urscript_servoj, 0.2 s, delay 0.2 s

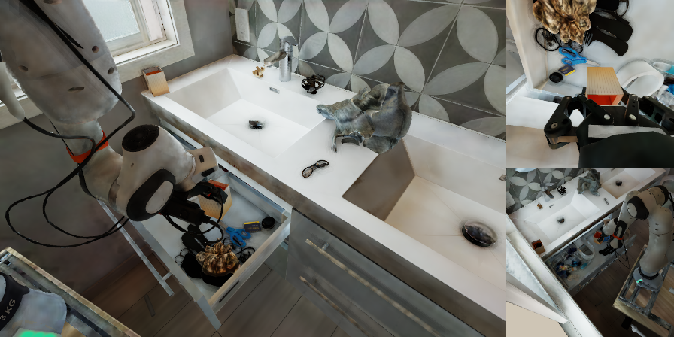R joints -26 28 1 -152 -21 202 -7, 452 -140 -131, 37 -3 -93, -2 100 -4, 71. Camera 101 -487 447, 62 35 -70, 44 -89 -5
servoj([-0.4589, 0.4946, 0.0205, -2.6552, -0.3590, 3.5298, -0.1143])
rq_move(37)

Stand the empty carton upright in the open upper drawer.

servoj([-0.5494, 0.6932, 0.0825, -2.4948, -0.4301, 3.6103, -0.1198])
rq_move(40)
